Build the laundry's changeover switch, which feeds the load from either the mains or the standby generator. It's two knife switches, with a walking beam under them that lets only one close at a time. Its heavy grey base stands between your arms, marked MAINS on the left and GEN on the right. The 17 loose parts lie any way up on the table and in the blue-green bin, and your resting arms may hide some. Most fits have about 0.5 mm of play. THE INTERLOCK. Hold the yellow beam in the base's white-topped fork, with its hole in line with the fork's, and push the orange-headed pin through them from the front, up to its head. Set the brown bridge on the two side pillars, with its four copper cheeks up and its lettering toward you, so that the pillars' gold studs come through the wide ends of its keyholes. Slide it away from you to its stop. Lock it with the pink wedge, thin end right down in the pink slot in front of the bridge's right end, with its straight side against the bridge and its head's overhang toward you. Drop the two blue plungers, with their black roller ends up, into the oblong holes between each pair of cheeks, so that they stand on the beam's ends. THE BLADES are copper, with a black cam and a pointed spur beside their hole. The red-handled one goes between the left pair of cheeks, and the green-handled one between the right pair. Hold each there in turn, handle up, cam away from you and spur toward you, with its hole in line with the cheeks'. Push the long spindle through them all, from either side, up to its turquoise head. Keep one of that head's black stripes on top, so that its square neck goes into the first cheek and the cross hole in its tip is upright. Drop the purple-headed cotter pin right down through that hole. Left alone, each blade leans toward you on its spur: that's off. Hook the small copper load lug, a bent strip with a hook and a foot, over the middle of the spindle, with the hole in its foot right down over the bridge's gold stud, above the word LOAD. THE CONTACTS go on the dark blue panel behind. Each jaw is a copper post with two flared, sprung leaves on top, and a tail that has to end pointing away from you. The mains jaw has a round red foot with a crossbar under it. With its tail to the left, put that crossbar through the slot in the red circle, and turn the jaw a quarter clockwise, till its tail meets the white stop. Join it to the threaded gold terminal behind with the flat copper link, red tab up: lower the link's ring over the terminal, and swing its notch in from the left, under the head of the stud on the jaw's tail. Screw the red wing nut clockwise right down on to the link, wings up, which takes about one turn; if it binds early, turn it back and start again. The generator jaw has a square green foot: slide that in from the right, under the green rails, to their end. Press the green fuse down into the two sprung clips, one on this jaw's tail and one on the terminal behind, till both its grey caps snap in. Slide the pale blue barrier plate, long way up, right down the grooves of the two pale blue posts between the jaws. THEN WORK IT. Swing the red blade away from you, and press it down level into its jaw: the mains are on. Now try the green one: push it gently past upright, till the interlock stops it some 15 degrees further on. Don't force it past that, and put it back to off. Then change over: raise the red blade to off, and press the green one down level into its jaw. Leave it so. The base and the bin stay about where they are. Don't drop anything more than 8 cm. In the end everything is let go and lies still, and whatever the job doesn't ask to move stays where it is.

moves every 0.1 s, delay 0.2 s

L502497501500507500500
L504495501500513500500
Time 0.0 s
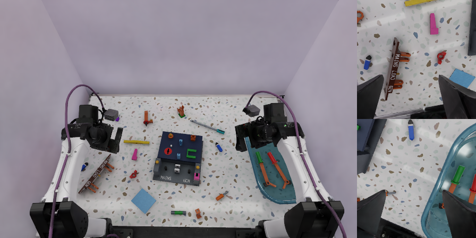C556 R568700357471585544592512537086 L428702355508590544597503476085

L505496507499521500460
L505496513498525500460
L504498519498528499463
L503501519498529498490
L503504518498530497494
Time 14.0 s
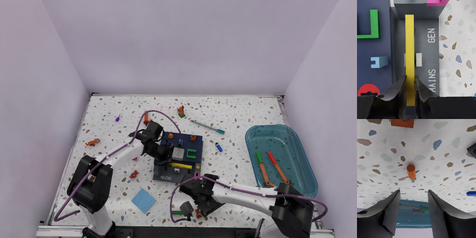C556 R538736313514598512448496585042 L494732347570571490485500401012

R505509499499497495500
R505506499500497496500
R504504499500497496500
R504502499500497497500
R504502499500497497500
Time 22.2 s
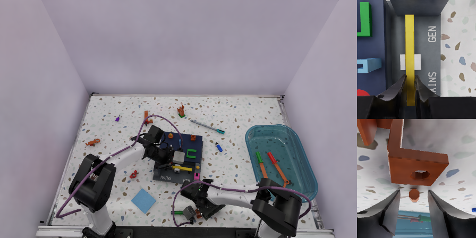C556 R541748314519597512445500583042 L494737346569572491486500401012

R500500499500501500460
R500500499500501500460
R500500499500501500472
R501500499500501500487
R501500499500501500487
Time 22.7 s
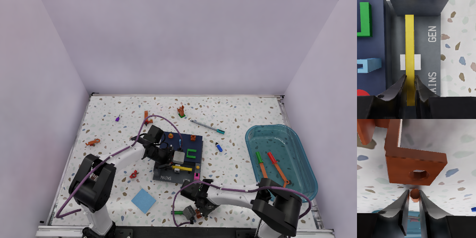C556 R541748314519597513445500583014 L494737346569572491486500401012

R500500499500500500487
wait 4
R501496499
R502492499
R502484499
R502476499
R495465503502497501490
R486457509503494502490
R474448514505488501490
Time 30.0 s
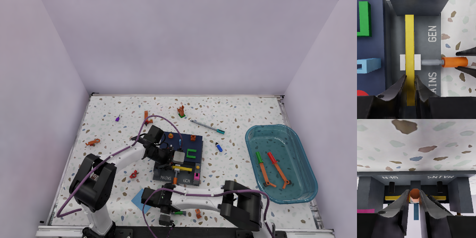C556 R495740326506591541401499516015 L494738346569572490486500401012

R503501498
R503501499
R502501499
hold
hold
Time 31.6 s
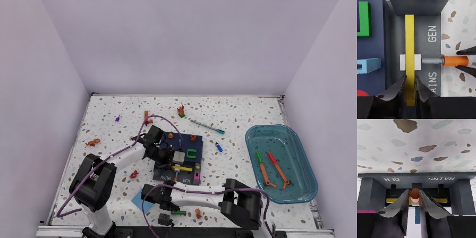C556 R495740325506594534402500517015 L494738346569572490486500401012

hold
hold
hold
hold
R502499500499500500490 L499501500
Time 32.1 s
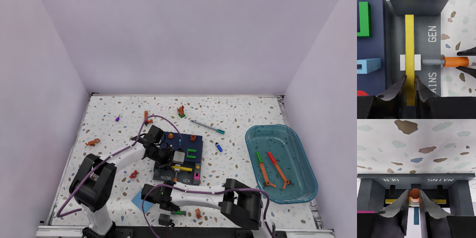C556 R495740325506594534401501516015 L494738346569572490486500401012

R502499500497500501490 L498501501
R502499501 L498501501
R502498502 L498501501
R502497502 L498501501
R501497501 L498501500
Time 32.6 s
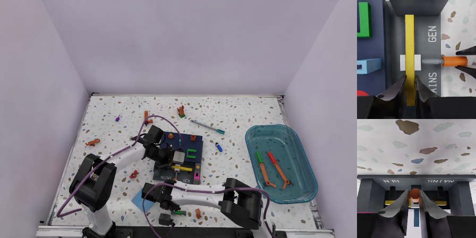C556 R495741326506595532401501516015 L494738346569572490485501401012

R501497502 L498501501
R501497502 L498501500
R501496503
R501496504
R501496505
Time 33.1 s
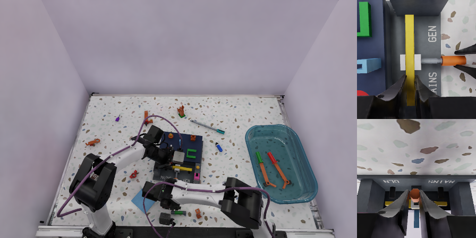C556 R495741326506595531401501515015 L494738346569571490486500401012

R501496505
R502496506
R502496507
R502495507
R502495508
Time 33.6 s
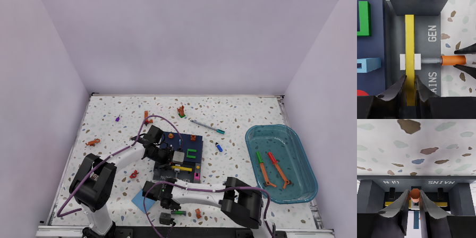C556 R495741326506595530401501515015 L494738346569571490486500401012

R502495509
R502495510
R502495510503501500490
R502495511503501500490
R502495512503502500490
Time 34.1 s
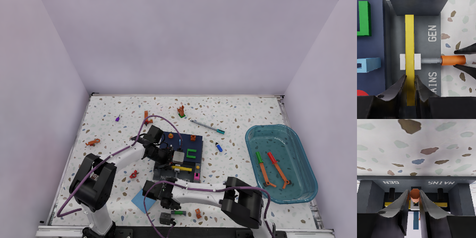C556 R495741326505595529401501514015 L494738346569571490486500401012

R502495512503502500490
R502495513503502501490
R502495514503502501490
R500500500500500500490
hold
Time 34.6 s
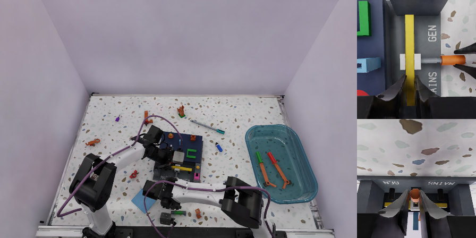C556 R496741326505596528401502513015 L494738346569571490486500401012

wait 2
R500501498503501500490
R499502496504501500490
R499502496505501500490
R498499498504502501490
R497496499504502501490
R497495500503502502490
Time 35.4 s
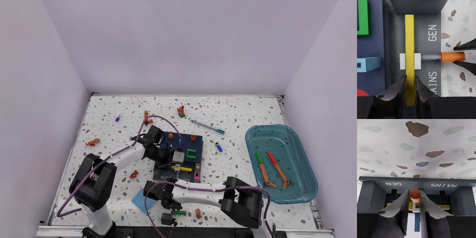C556 R497742325507595529401503513015 L494738346569572490486500401012

R497493500503501502490
R496492500503501502490
R496490500503501502490
R496491500503501502490
R496491500502501502490
R496491500502501502490
R496491500502501502490
R496491500502501502490
R495491500502501502490
R495491500502501502490
R495492500502501502490
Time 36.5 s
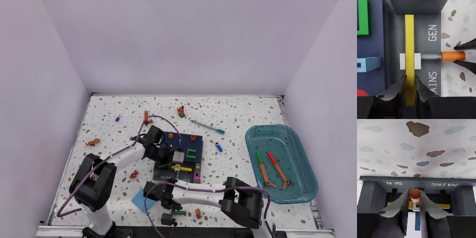C556 R497742325507595530401503514015 L494738346569572490486500401012

R496495500
R498498500
hold
hold
hold
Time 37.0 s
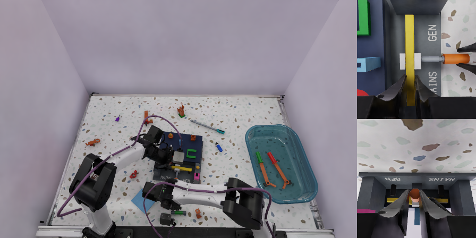C556 R496740325506595532401501515015 L494738346569572490486500401012

R498501499
R497501498
R497501498
R499502498
R501504499
R502504500
R502504500
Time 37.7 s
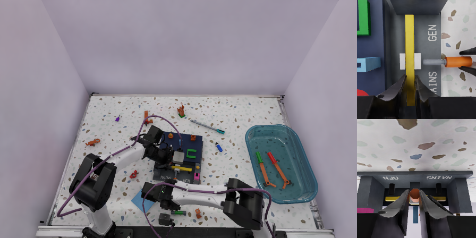C556 R495739325505595532401500515015 L494738346569572490486500401012

R502504500
R502504500
R501504500
R502504500
R501504500
R501504500
R501504500
R501504500
R501504500
R501503500
R501503500
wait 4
R501500500500499500490 L501499500
R502501500
hold
hold
R502501501
R502501501
R502501502
R501500502
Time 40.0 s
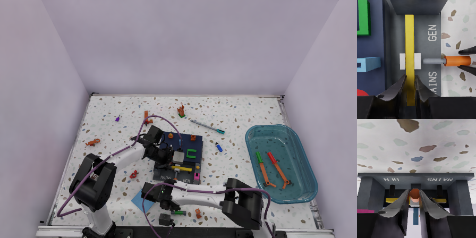C556 R495740325506595532401501515015 L494738346569572490486500401012

R500499502
R499498502
R499498503
R499498503
R499498504
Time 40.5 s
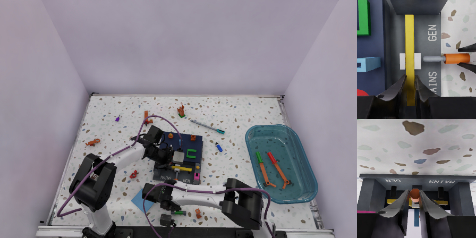C556 R496740325507595531401503514015 L494738346569572490486500401012

R500498504
R500498504
R500498504
R500498504
R500498504
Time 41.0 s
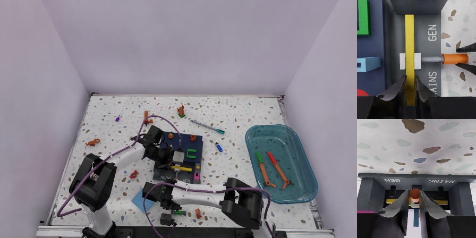C556 R496740326507595531401502513015 L494738346569572490486500401012

R499498503
R500498503
R500498504
R500498504
R500498505
R500498505
R500498506
R500498507
R500498507
R500500500500500500490 L500500500
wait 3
R499500498500501501490
R499500495 L501500500
R498500494500502502490
R498498496
R499497498
R499497498
R499497498
R499497498
R499497498
R499497498
R498497498
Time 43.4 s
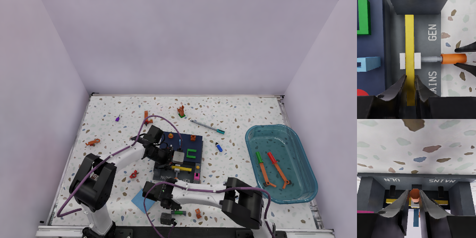C556 R496740326506595532401502514015 L493738346569572490486500401012

R498497498
R498497498
R499497499
R499497499
R499497499
